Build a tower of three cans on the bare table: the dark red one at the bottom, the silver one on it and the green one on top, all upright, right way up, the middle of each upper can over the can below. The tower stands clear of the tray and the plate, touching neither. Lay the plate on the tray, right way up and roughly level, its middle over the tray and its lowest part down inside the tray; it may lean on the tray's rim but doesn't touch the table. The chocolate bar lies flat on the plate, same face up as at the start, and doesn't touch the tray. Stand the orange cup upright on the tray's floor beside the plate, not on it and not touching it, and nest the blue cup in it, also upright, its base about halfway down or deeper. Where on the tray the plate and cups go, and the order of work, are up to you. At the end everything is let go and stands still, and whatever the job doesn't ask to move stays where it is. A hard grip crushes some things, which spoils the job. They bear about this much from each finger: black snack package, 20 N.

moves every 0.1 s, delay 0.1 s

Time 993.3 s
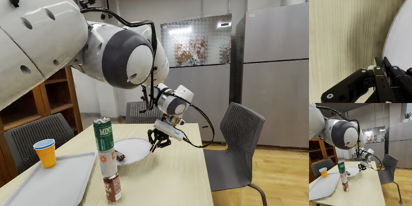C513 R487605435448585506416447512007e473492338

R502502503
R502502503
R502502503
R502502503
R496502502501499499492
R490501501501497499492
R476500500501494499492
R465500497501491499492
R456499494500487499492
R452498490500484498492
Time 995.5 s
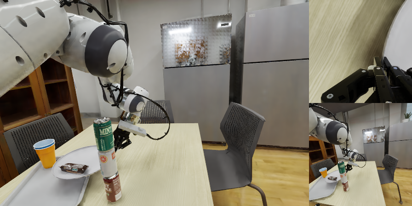C513 R437604433450584479423446466007e458485346

R463494483500478498493
R462495483500478498492
R461496484500478498493
R464497485500479498492
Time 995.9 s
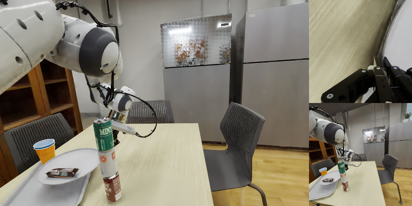C513 R423604431455584470430446453007e453485348

R463499486500480498493
R462500487500481498493
R472501489500484498493
R473504490501485498492
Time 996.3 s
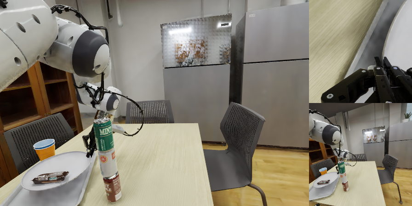C513 R410603428461584463438446443007e446485351

R474507491501486499493
R478514492500487499493
R482519493500489499493
R491524496500491499493
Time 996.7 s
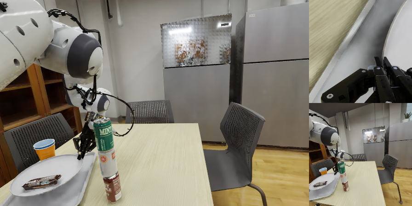C513 R399605426465584459445446436007e442486353

R499526499501494499493
R504527503502495499493
R506527505502496499493
R506523505502496499493
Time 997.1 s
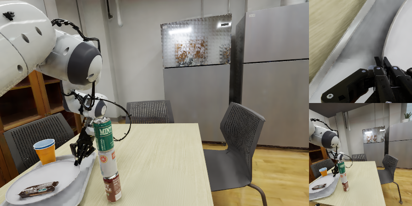C513 R398611424466584457446445436007e440489354

R506520506502496499493
R505514506503496498493
R505510506503496498492
R505506505503496498514
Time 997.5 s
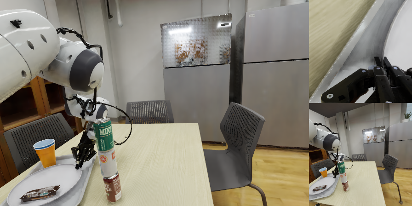C513 R398615424465583457447445436007e441493355

R505505505503496498510
R506505504503496498509
R505505504502496498500
R505506503502497498500
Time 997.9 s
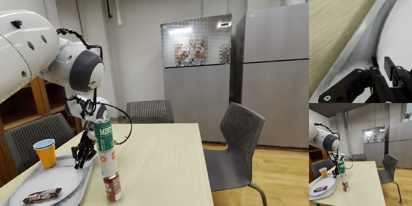C513 R398615425466584457447445435017e441493355

R504505502502498498500
R503504501
R502502501
hold
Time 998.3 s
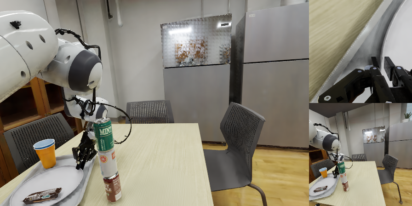C513 R399616426468585458448447433016e440493356

hold
R502495502
R504489504
R507480508
R509473510
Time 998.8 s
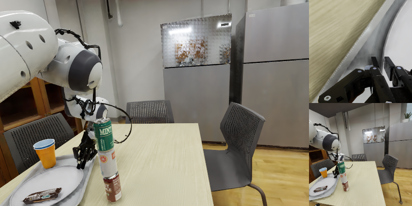C513 R400616427468585459448448432016e439493356

R510459510498499500537
R511448509498499501537
R508437507498499501540
R504431504498500501540
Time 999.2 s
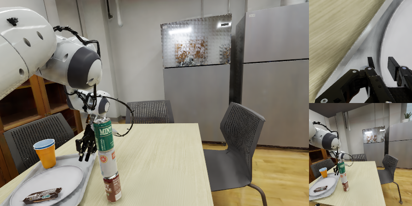C513 R404605432470586460447450431038e439490355

R500435499497501502540
R498442495497501502539
R497461492496502503530
R497477491496502503521
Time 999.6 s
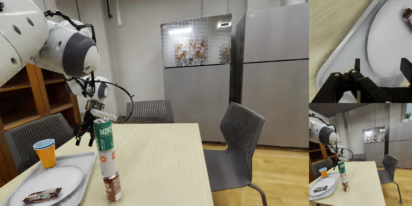C513 R405591434471587460448450430071e439484353

R496488491496502503511
R495493491496502503500
R495493491497502503500
R495493492497502503500
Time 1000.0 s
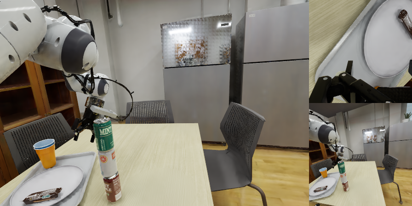C513 R405588434471587459448450431086e439482352

R496494493497502502500
R497496494498502501500
R498498496
R499499497
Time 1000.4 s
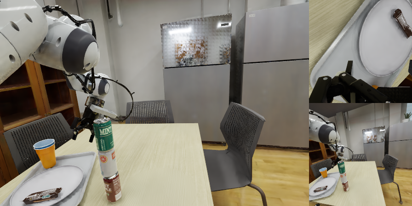C513 R404587432468585458449447432086e439482352

hold
hold
hold
hold
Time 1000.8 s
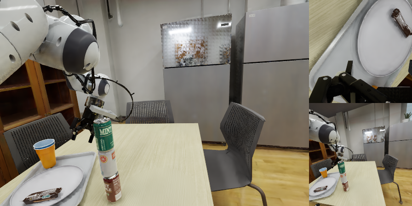C513 R404587432468584457448446433086e440482352

hold
hold
hold
R500502501
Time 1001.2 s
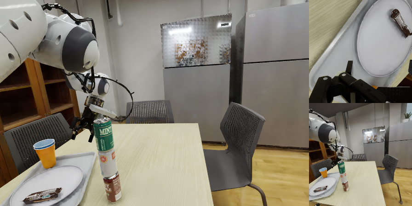C513 R404586432468585457448447433086e440481351

R500502502
R500502502
R500502502
R500501502
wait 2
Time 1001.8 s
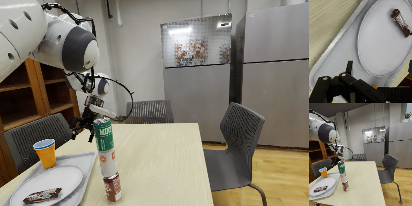C513 R404586432468585458448447433086e440481351

hold
hold
hold
hold
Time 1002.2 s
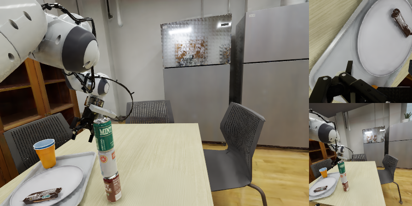C513 R404586432468585458448447433086e440481351

hold
hold
hold
hold
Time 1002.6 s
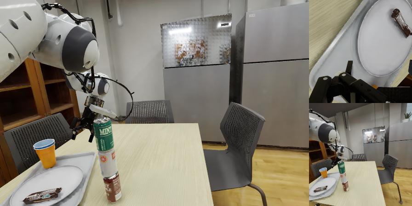C513 R404586432468585458448447433086e440481351

done
